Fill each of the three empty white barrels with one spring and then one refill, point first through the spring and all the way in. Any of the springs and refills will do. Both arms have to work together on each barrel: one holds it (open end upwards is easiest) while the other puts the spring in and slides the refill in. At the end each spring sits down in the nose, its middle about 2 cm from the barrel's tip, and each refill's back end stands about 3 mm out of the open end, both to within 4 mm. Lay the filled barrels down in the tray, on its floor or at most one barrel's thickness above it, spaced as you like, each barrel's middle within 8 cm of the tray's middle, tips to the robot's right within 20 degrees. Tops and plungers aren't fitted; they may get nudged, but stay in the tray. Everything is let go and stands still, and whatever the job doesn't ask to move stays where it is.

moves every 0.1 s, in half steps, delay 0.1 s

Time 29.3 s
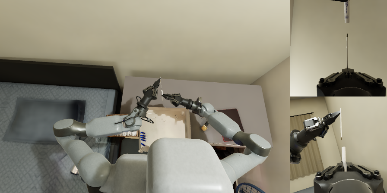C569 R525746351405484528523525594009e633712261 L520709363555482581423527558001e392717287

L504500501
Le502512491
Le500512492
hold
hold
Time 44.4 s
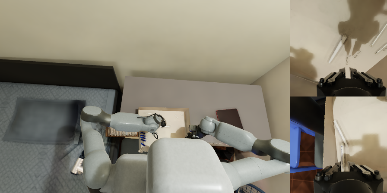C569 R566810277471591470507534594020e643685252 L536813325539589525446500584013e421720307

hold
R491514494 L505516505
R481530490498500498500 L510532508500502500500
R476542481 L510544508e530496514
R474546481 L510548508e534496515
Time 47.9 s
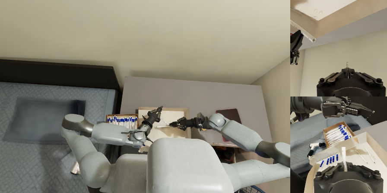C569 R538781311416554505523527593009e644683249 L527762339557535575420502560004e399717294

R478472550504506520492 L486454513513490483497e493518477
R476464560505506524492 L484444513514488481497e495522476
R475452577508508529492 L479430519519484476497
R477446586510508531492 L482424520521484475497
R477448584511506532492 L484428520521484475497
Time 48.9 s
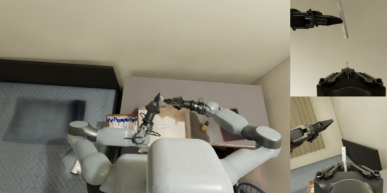C569 R527756346403507522523525594009e636694268 L520728350540485591411520542004e404729288

R491474518502502512492 L503490524509494492497
R494480511502502508492 L501494516507496493497e512526481
R495484507503502505492 L501502516503496495497e512530477
R497482505501502506492e502512489 L505506513502496498497
R497484505e502512489 L505502513504498497497
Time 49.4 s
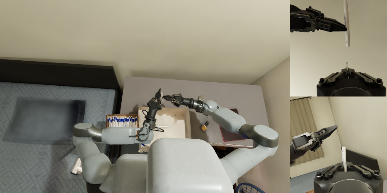C569 R526751350403499524523525594009e635696269 L521726356534478591411523539004e409735286

R498486502501502504492 L504504511
R500486500 L504504511502498498497e509516486
R500488500501502504492 L504502509e511520483
R501488504 L502506510502498498497
R498490502501502504492 L502504510
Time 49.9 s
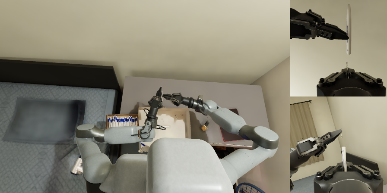C569 R525747351403496525523525594009e635697268 L522726358532475591411525538004e411737285

R498492500 L503502504
hold
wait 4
L500506498
L499510496
L499514496
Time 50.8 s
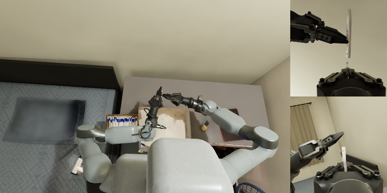C569 R525746351404494526524525594009e635697268 L523727359532474591411525538004e412738284

L499512496
L500512498e503512485
L500512498e503514485
L500512498
L500504500
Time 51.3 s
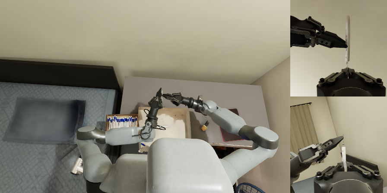C569 R525746351404494526524525594009e635697268 L523730358532474591411525538004e412740282

hold
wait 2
L500506498
L502510498
L502512498
L502512498
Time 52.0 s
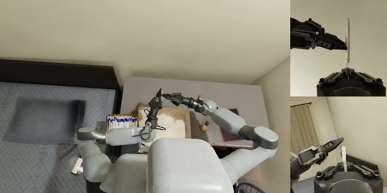C569 R525746351404494526524525594009e635697268 L523731358532474591411525538004e413741282

L501512496
L501514496
L501510496
L500506498
Le502506491
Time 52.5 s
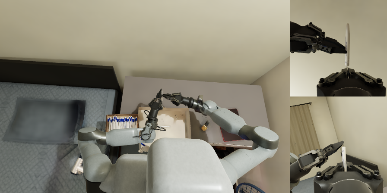C569 R525746351404494526524525594009e635697268 L523733357532474591411525538004e413741281

Le502506491
hold
hold
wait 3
L500500500500498500514
L500500500500500500510
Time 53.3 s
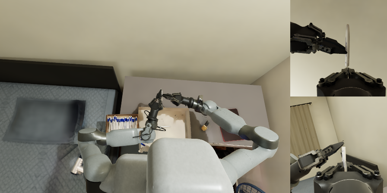C569 R525746351404494526524525594009e635697268 L523733357532474591411525538004e413742280

L502500500500500500508
hold
hold
hold
L487492476
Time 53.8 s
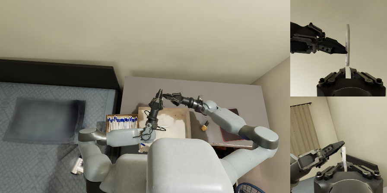C569 R525746351404494526524525594009e635697268 L523733357531474591411525538013e413742279

L476484452
L474496444486502493500
L477508450473504487500
L485516468467504486500e480508461
L492520483464502485500e490512463
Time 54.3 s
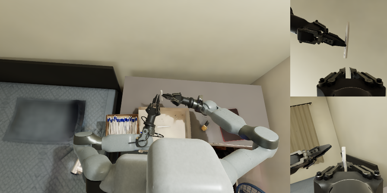C569 R525746351404494526524525594009e635697268 L518734348531484594412533535013e408742274

L494520491466502483500
L496518493466502485500
L494520493466502485500
L494518493466502485500e495508475
L494518493466502485500e494508473
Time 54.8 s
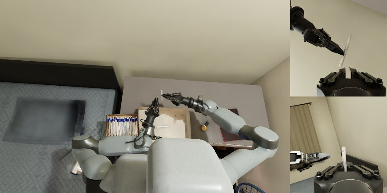C569 R525746351404494526524525594009e635697268 L517741345532511594419554522013e406743270

L494518493466502483500
L494516493466502485500
L495516495466502485500
L495514497466502485500e494500493
L493514497469500486500e494500491
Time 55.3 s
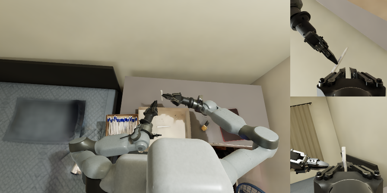C569 R525746351404494526524525594009e635697268 L516749343537537585427569502013e404743267

L493520495468500484500
L491522496466500485500
L487522499467496486500
L489522498467496486500
L490524500467496486500
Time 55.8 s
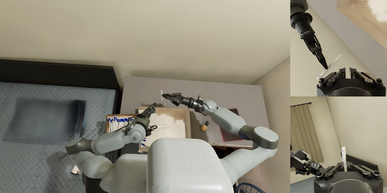C569 R525746351404494526524525594009e635697268 L514756340543557570437575478013e402742266

L484528503469494488500
L482532502467490490500
L480538500465488491500
L480540500467486490500
L476546501466484493500
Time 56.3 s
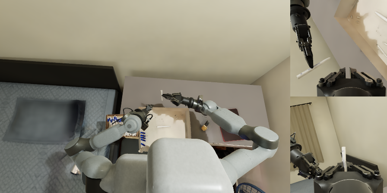C569 R525746351404494526524525594009e635697268 L511764338546571553447570452013e403743265

L475550499466482495500
L472552502469478498500
L467556501472474504500
L465558501476470505500
L466556503479470508500
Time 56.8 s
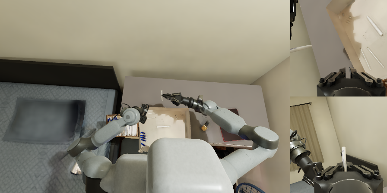C569 R525746351404494526524525594009e635697268 L504777338538584540461553425013e406745265

L465558499478470511500
L470560502477472509500
L470566504477472507500
L480542504487482505500
L493542506488490500500
